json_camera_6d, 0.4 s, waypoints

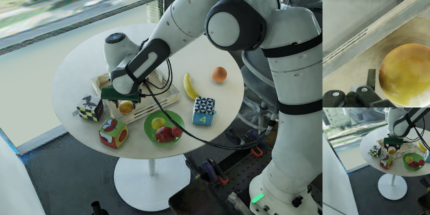R -148 -6 1105, 0 64 76, -100 -6 5, 69. Camera 879, 0 -64 -76
{"arm": {"position": [-0.148, -0.006, 1.105], "rotation": [-0.078, 0.762, -0.643, -0.997, -0.061, 0.048], "gripper": 0.069}}

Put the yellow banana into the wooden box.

{"arm": {"position": [-0.143, -0.033, 1.076], "rotation": [-0.075, 0.763, -0.642, -0.997, -0.060, 0.046], "gripper": 0.070}}
